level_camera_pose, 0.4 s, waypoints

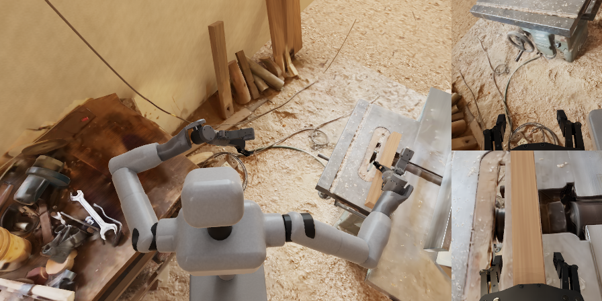R 750 1150 562, 38 66 64, 85 3 -53, 71. L 85 956 584, 74 63 23, 4 30 -95, 72. Camera 1183, -2 87 50, 100 2 0
R687787391538566564585503447071 L521739396574563523504530405072

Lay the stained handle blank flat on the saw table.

R687782390538566564585503447072
